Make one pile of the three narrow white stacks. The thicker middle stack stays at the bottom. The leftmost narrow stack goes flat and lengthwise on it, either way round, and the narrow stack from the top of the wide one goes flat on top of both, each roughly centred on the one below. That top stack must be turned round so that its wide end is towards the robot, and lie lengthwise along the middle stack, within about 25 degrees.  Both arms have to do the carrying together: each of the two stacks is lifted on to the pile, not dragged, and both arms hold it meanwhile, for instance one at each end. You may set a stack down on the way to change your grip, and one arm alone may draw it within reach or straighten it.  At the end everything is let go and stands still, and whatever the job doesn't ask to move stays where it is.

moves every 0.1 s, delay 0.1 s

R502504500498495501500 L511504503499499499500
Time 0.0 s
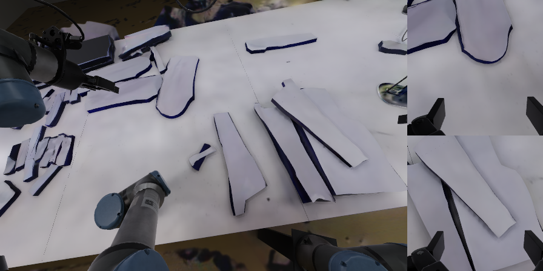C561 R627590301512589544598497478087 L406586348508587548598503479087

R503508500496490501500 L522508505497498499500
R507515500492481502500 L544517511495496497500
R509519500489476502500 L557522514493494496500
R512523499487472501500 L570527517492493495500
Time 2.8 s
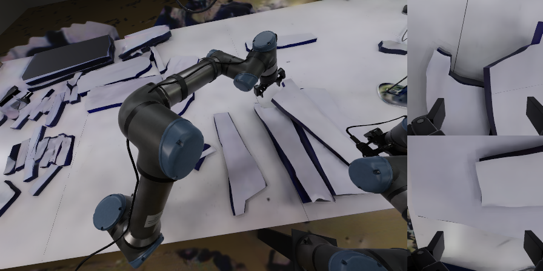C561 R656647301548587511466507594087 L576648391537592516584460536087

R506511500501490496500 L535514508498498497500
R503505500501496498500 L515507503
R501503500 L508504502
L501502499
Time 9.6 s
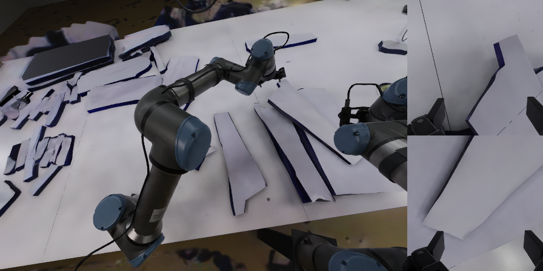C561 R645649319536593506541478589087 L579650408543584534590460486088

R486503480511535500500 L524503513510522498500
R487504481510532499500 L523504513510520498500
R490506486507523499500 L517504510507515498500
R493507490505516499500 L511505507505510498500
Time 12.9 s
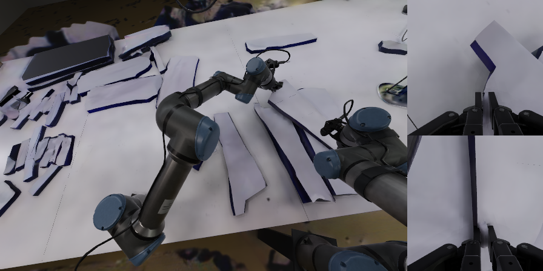C561 R639669311539592503579466551010 L590668413557577529578460452009

hold
hold
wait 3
R500491500 L499490500501499501491
R500482500 L499481500502499501491
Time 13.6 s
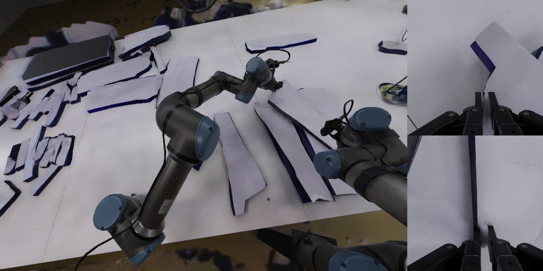C561 R639668311539592502579466551010 L590667413557577529578460452009

R500465506499498500490 L491463502504497502491
R500457512498495500490 L484452504505496501491
R499464531499488500490 L458458509504489502491
R499478546500483499490 L440473513503483501491
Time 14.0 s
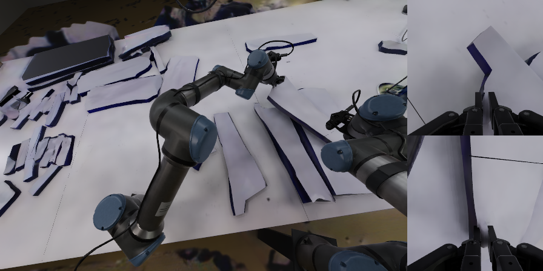C561 R639657314538592503576466555010 L586655414554577534581464454009

R497492561500479500490 L425489514501478501491
R496496565500478499490 L425494512501477500491
R492500570500478500490 L425497509500477500491
R491500572500477500490 L426498507501477500491
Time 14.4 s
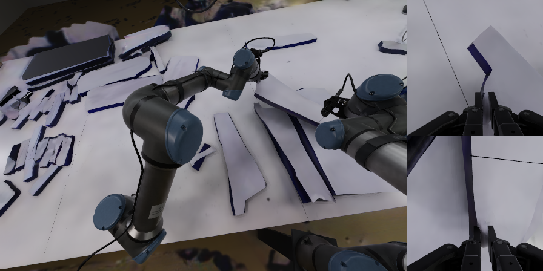C561 R638653335537592513560466573010 L561651418542577548591466476009

R488500574500477500490 L430497505501477500491
R487499574500478500490 L433498503501477500491
R484499574500479500490 L439497502500478500491
R483499575500479500490 L442498501500479500491
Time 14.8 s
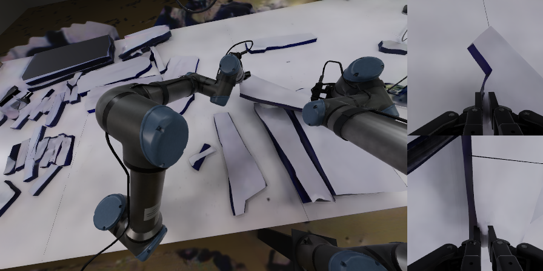C561 R633653362531592522537467587010 L535651420526577558594466503009

R481500573500479499490 L448498499500480500491
R479500573500480499490 L450498497501480500491
R477500572500481500490 L454498497501480500491
R475500572501481500490 L456498496501480500491
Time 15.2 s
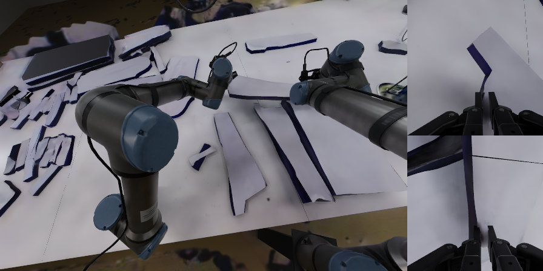C561 R625653389525592529513467593009 L516651419511577563590466527009

R473501571501481500490 L460499496500481500491
R471501570500481500490 L462500495500481500491
R470508568500482500490 L467508496500482500491
R470515566500483500490 L469514496500482500491
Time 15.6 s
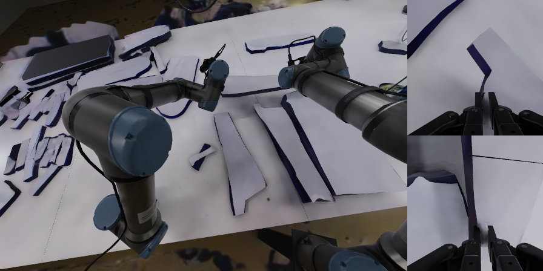C561 R615653414517592535490466594009 L502651418495577564581466548009

R473534556500486500490 L476534497500485500491
R477548547500488500490 L480550497500488500491
R486558526500493500490 L489560497500494500491
R493555514501496499490 L494558498500497500491
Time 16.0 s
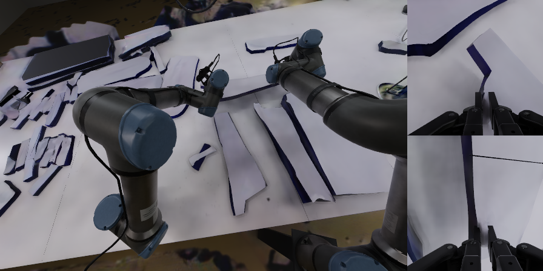C561 R606666433510592537474467591009 L494663417484576563571465561009

R499544503 L499547498
R500534502 L499537499
R500521501 L499523498
R500516500 L500518498
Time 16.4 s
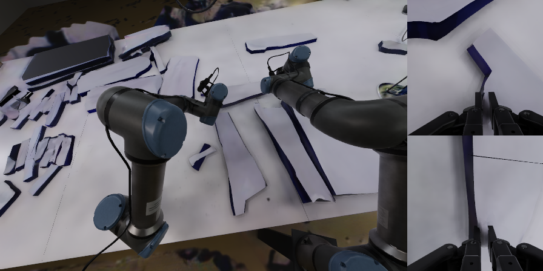C561 R605682435510592538472466590009 L493679417483576562570465562009

R500508500 L501509498
R500504500 L501506499
L501503498
L500503498
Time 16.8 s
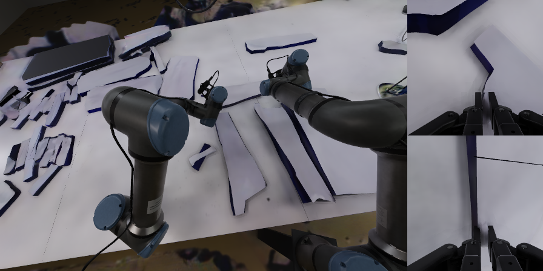C561 R605684435510592538472466590009 L493682417483576562570465562009

L500502498
L500502498
L501502499
L501502499
L501502499
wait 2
R500500501500500500534 L500500499499500500535
R500499501500500500534 L500500499499500500535
R500498501500500500534 L500499500500500500535
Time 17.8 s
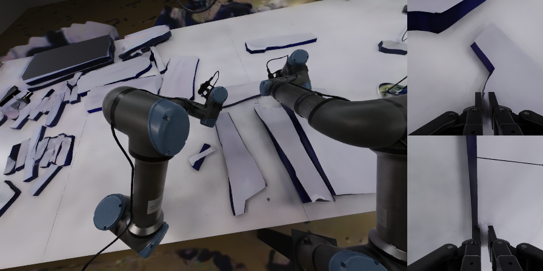C561 R605685435510592538472466590015 L493683417483577562570466562016

R499498500500500501522 L501495501501500500522
R499487500500500501510 L500486501501500500508
R499476500 L500478500
R498452498500501500540 L501456500499500500540
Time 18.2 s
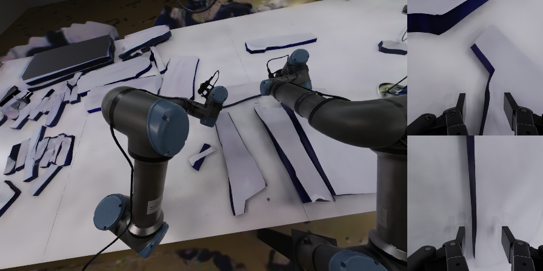C561 R605683435510592537472467590043 L493680417483577562570465562044

R497437496500502500540 L502443499498499499540
R487433479500508500540 L503438496495496498540
R478440463500513499529 L505446493493494496528
R469462443499519499517 L507466491489491495515
